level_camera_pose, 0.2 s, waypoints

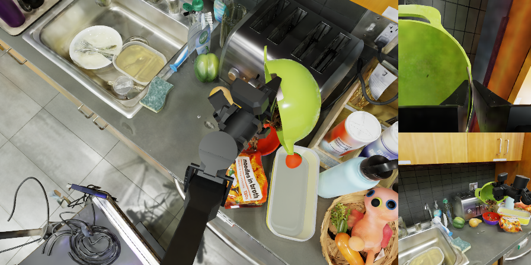R 137 422 253, 63 -20 75, -26 -97 -4, 3. Camera 742, -2 94 35, 100 2 0
R534606313563480575474403496003

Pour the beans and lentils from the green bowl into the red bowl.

R530609313560474576466406495000
